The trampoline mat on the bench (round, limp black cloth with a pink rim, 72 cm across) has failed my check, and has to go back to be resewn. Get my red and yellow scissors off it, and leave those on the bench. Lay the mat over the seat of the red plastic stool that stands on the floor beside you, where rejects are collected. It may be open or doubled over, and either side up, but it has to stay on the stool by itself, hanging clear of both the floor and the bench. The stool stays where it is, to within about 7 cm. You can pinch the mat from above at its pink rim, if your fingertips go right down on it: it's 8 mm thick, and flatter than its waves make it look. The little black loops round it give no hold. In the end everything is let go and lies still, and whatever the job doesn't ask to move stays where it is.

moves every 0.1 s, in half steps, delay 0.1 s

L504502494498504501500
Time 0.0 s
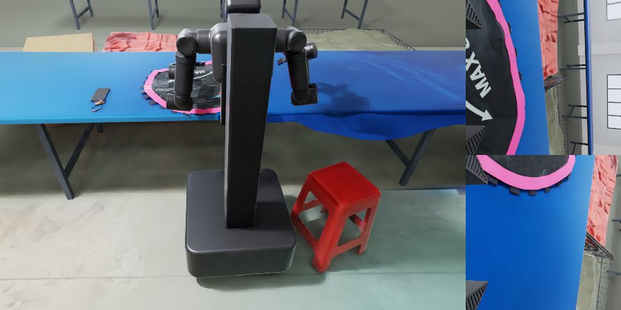C539 R587681710473556578594498535108e592677588 L442690724508528596600498492108e441684577

L508502488497506503500
L516504475493512505500
L527508462491518505500e433484476
L532508450488524509500e417478471
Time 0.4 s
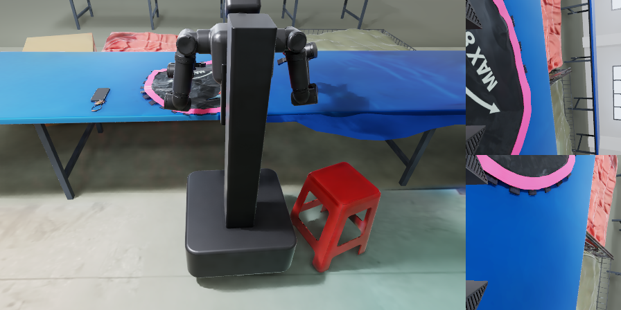C539 R587681710473556578594498535108e592677588 L444691720514532594599499486108e437683575

L538514441486530514500
L543510439487530511500
L542512440485530510500
L543514439485530510500
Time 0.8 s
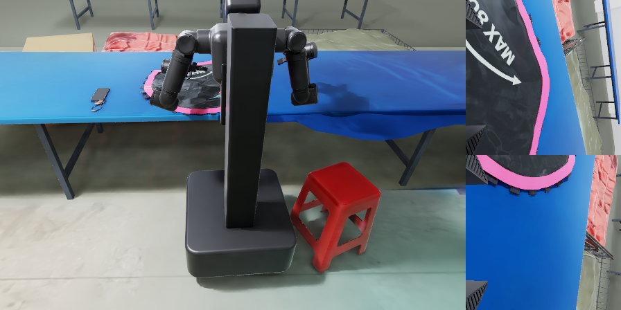C539 R587681710473556578594498535108e592677588 L452693708529542586594504466108e423678570

L540510440487530511500
L541512438485530512500
L539512439485530512500
L543512439486530509500
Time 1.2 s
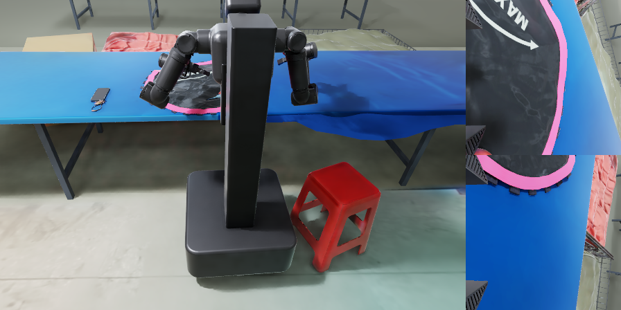C539 R587681710473556578594498535108e592677588 L460696696543554572584506445108e412673569

L542512440486530509500
L541512438485530512500
L540510440485530512500
L526504467491518505500
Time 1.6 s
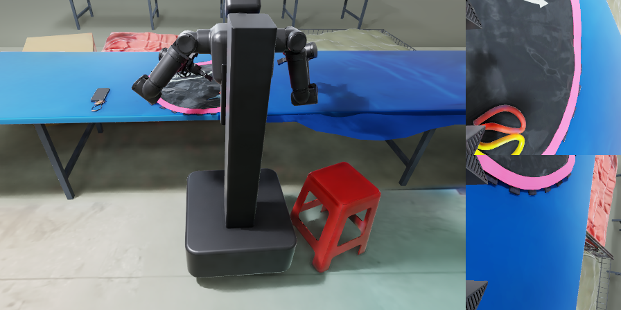C539 R587681710473556578594498535108e592677588 L468699683552565555569505428108e404667571

L522504473493516505500
L525508463492518507500
L525506463494518507500
L517502477497512503500
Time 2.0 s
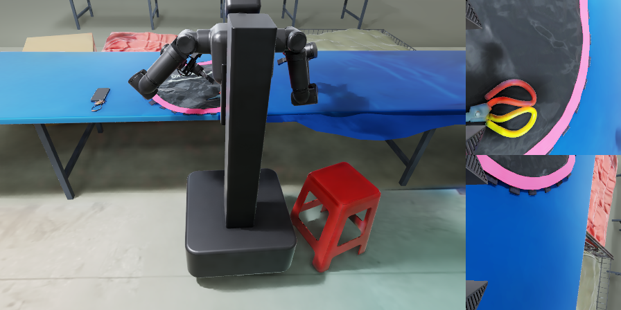C539 R587681710473556578594498535108e592677588 L473701675556570544560503420108e400663575

L513502482497508503500
L513502482494510502500
L513502482494510502500
L508502488497506503500
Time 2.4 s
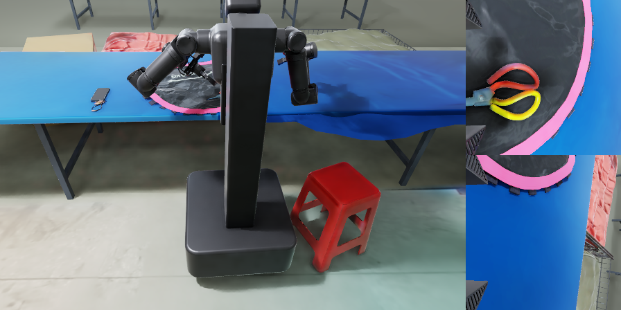C539 R587681710473556578594498535108e592677588 L476701671557573537553501416108e398661577

L510502488497506503500
L507500491
L505500492498506501500
L506502487498506501500
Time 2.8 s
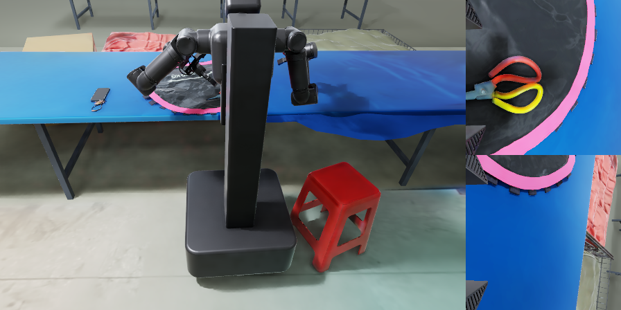C539 R587681710473556578594498535108e592677588 L477702669558574534550500414108e397660579

L505502492499504503500
L504500494
hold
hold
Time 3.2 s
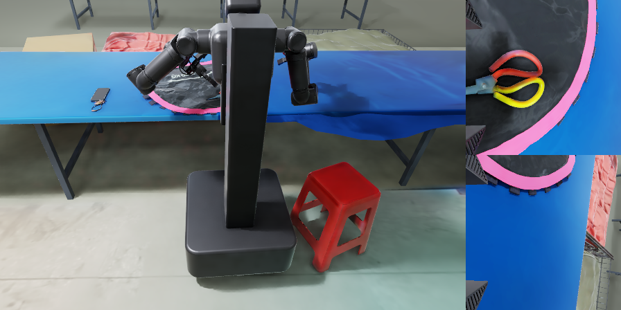C539 R587681710473556578594498535108e592677588 L478702668558575532548500413108e397660580

hold
hold
L509514501500500500488
L518526502500500500488
L528542500499498498464
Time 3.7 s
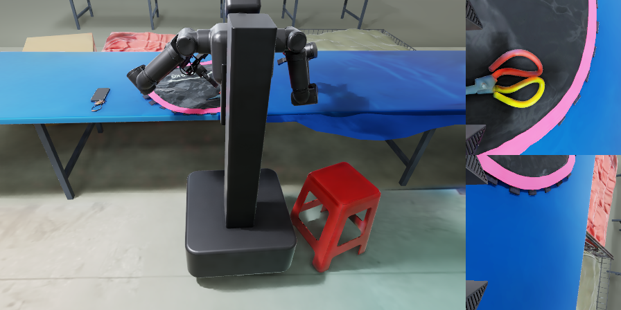C539 R587681710473556578594498535108e592677588 L479704668557575532548500412104e398660580

L530544502500498500469
L529542498498498501478
L520528501497498499492
L511524502499500498490
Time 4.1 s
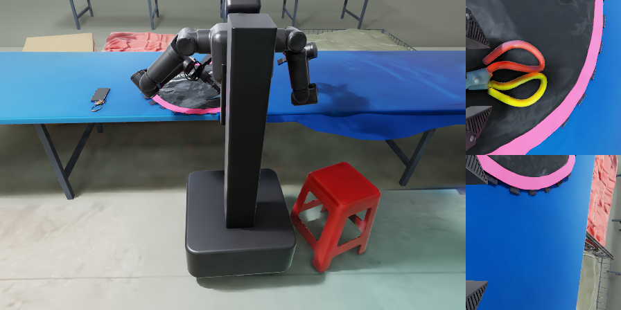C539 R587681710473556578594498535108e592677588 L485711668557576532549500413071e401664580

L506522504500500500492
L506524500500498500494
L506518500
L506518498
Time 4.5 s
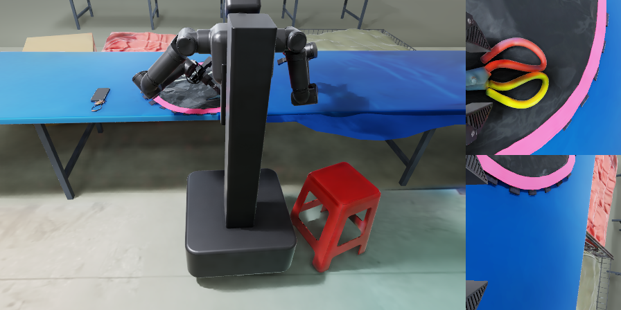C539 R587681710473556578594498535108e592677588 L486715668557575533550500413064e403665580

L502514499
L502514499
L500516500
L502516499
